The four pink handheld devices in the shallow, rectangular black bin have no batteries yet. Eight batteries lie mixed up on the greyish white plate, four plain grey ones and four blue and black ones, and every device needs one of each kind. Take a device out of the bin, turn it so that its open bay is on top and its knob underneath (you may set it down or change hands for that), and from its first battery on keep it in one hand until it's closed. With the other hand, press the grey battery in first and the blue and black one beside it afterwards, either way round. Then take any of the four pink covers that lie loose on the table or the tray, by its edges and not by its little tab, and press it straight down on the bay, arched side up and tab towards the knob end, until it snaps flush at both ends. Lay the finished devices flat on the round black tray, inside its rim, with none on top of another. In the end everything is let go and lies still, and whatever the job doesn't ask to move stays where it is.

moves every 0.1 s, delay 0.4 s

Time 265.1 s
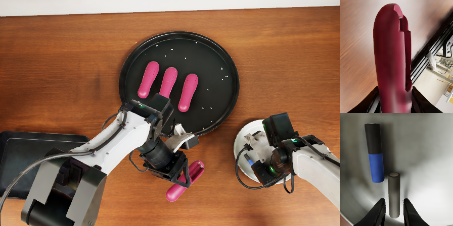C568 R557730299493600502585505552018 L507713286554566448560426468028

L514510500497501489490
L510500503499500491490
L509494503499499493490
L508491503499499494490
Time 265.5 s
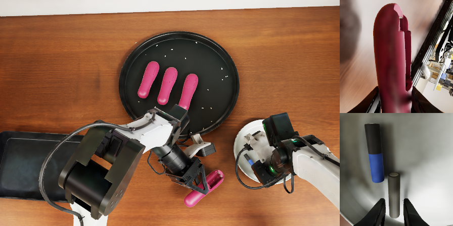C568 R557730299493600502585505552018 L515724284560553440548416473028

L507491502498499494490
L507491502498499495490
L507491502499499495490
L505498500498499496490
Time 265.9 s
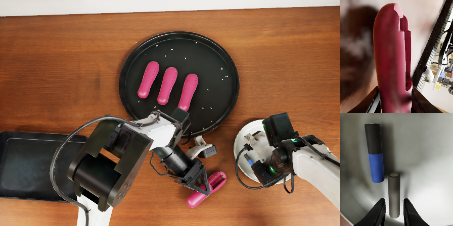C568 R557730299493600502585505552018 L516726284561552440545415472028

L502505497496499497490
L502508497497500498490
L501509498
L502505500500500498490
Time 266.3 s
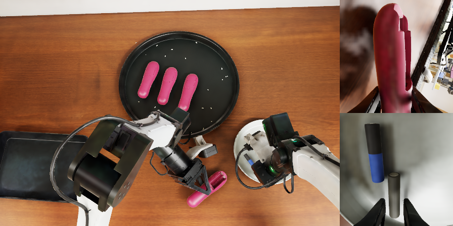C568 R557730299493600502585505552018 L517726285563550440543414473028

L502505502
L501504501
L500502501
R500500500500500500481 L500502501500500501514
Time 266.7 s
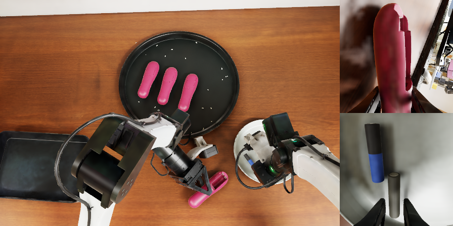C568 R557730299493600502585505552018 L518727284564547440541412475028

R500500500500500500481 L500502501501500501513
R500500500500500500491 L500502501501500501509
R500500500500500500491 L500503501
R500500500500500500491 L499503500
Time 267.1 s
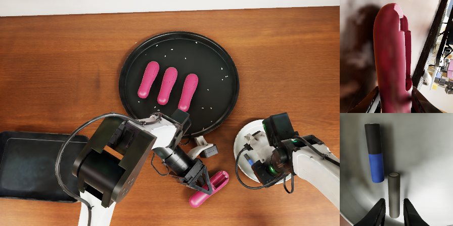C568 R557730299493600502585505552009 L518727285565547440540412475031

L499503500
L495497510502499504511
L490492520505497506511
L483495517508494511516
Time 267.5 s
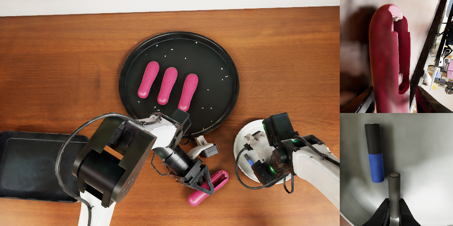C568 R557730299493600502585505552009 L518727285565547440540412474040

L475498511512491515511
R495479505502508502491 L475500504519489518516
R490459511503516504491 L478502499524488520512
R478458511497527504491 L481502501531486520506
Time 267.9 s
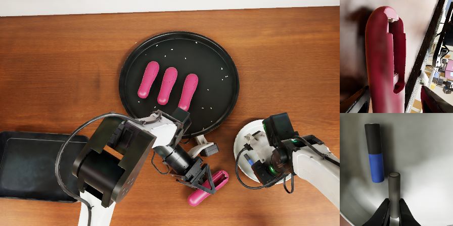C568 R557730299493600502585505552009 L518726286565548441542413475055

R468468507491536504491 L483502502535484519500
R457483498482543503491 L486499503539485516500
R452491493477549502491 L487497505541485513500
R448492494476551499491 L488498503542487511500
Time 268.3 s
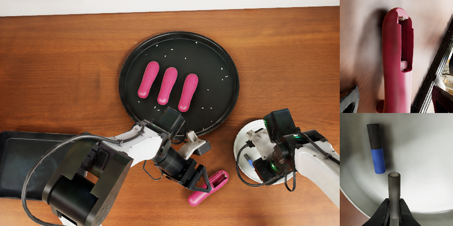C568 R556721301493600501590506542009 L513725287563569465555429456072

R446491495476552496491 L488499503542489509500
R447494495477549492491 L488502502538492508500
R449496494477546490491 L488505502535494507500
R457498493480539489491 L488510502529496506500
